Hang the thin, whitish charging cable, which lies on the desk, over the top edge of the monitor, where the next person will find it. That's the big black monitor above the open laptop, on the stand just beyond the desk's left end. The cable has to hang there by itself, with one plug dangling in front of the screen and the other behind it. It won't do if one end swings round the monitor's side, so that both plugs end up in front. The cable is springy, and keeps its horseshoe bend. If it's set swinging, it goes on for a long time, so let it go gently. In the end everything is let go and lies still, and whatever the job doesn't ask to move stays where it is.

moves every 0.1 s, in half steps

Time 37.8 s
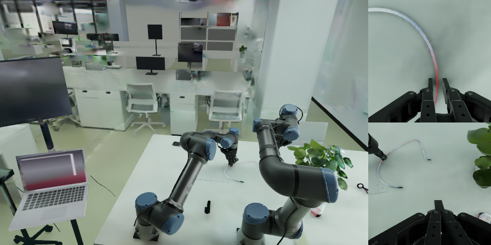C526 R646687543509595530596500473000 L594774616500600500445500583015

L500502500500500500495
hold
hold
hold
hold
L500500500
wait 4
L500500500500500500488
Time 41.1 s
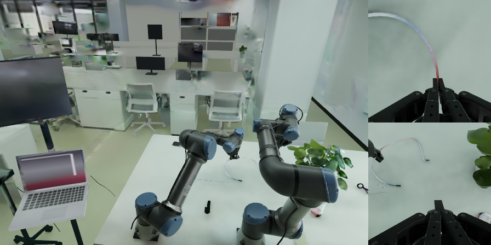C526 R646687543509595530596500473000 L594757617495594535453467582003

L500420502545508502497
L500420502545508502497
L502420502545510502497
L502418504544508500497
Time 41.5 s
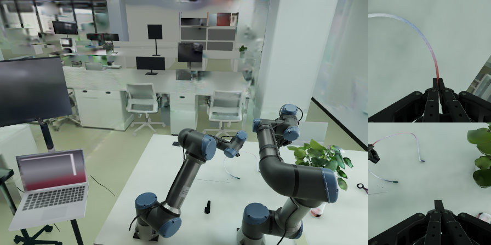C526 R646687543509595530596500473000 L594744617496580560458445572003

L502420502544508500497
L500418502544506497497
L500420500544508497497
L500418502544506495497
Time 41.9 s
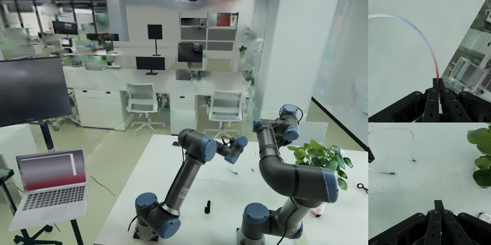C526 R646687543509595530596500473000 L594730618501561579459428556003

L502420500544506495497
L502420502543506491497
L500426500543506489497
L500426500543506487497
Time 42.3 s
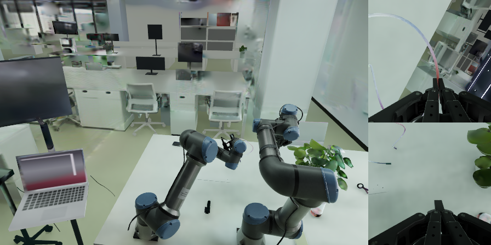C526 R646687543509595530596500473000 L594715618507537593456418536003

L500428500541506487497
L502432500538508485497
L502434500536508483497
L502442502532506484497
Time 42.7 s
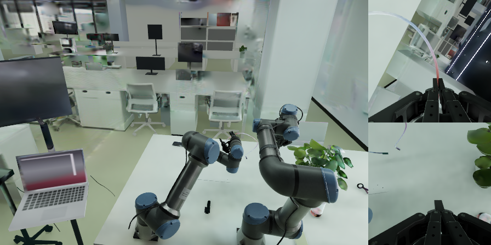C526 R646687543509595530596500473000 L594703618514513598449416518003

L500450502526504485497
L500464502519504490497
L500474500513504490497
L500486500507502495497
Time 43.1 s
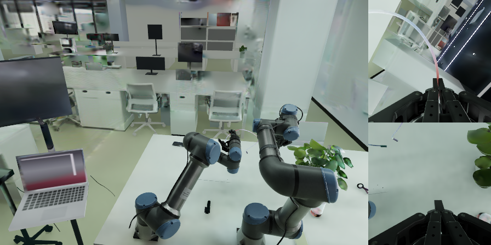C526 R646687543509595530596500473000 L594697618516501599444418510003

L500494500
hold
hold
hold
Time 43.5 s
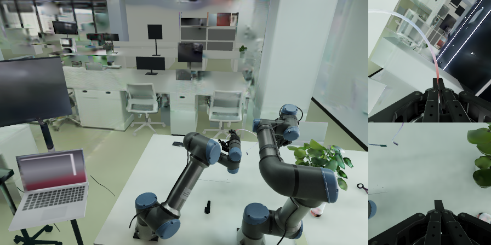C526 R646687543509595530596500473000 L594697618516500599443418510003

hold
hold
hold
hold
